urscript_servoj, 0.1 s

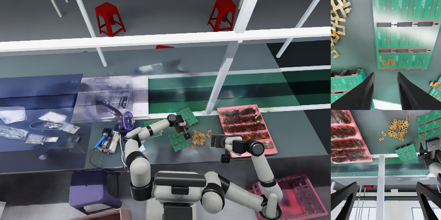R joints 51 82 114 -138 24 -67 -92, 277 -243 338, 54 1 -84, -3 100 -1, 89. L joints -46 17 -62 -87 -43 -10 -81, 443 -40 67, 1 -1 -100, -41 91 -1, 35. Camera -115 40 1259, 52 3 -85, 5 -100 -1
servoj([0.8950, 1.4305, 1.9898, -2.4127, 0.4145, -1.1713, -1.6049]) # right
rq_move(2) # right
servoj([-0.8020, 0.3018, -1.0744, -1.5145, -0.7434, -0.1740, -1.4139]) # left
rq_move(157) # left

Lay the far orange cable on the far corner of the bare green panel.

servoj([-0.8364, 0.3109, -1.0965, -1.5169, -0.7098, -0.1563, -1.4161]) # left
rq_move(158) # left
